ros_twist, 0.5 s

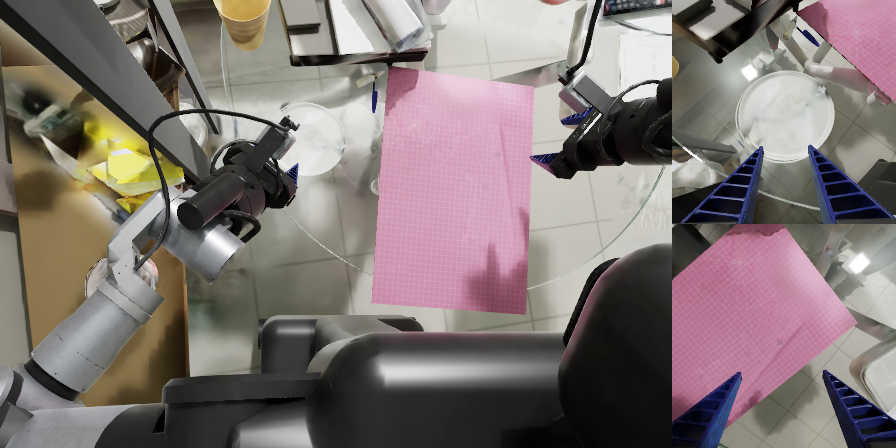R 354 -257 153, 23 25 -94, 74 -67 0, 84. L 328 175 62, 55 -45 -70, -62 -78 2, 46. Camera 139 194 880, 9 -13 -99, 1 -99 13

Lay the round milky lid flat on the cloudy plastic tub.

right_twist: {linear: {x: 0.000, y: 0.000, z: 0.000}, angular: {x: 0.00, y: 0.00, z: 0.00}}
right_gripper: {position: 0.085}
left_twist: {linear: {x: 0.051, y: -0.040, z: -0.014}, angular: {x: -0.01, y: -0.07, z: -0.09}}
left_gripper: {position: 0.040}
